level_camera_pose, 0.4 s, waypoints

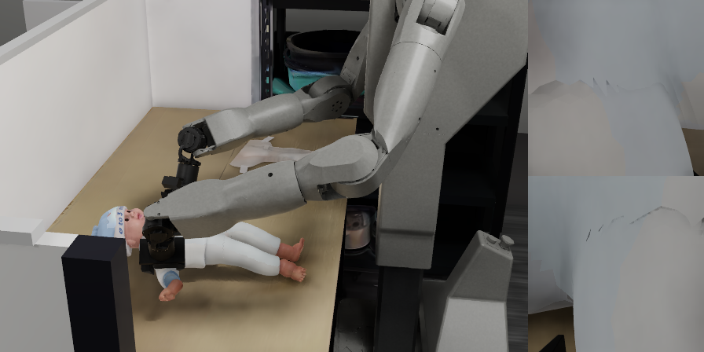R -225 936 1714, -17 87 -46, -94 -1 34, 55. L -234 943 1475, -4 87 49, 100 -1 8, 53. Base. Camera 1010, 0 43 90, 100 0 0
R444734679483587454406499534055 L442736619496587549600499508053 B500500500

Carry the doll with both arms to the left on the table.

R443744678483587453406500534016 L440744619497586550600499508013
